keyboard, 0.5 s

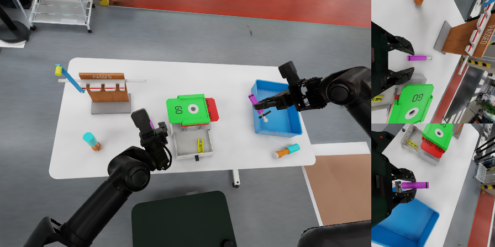R 432 703 420, -29 91 29, 83 9 56, 24. L -12 767 312, -6 76 64, 88 -26 39, 47. Camera 850, 15 91 40, 99 -16 0

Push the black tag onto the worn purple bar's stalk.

R> d56 f21 w29 i6 q10 l9 x24 L> a6 f12 w12 k11 j2
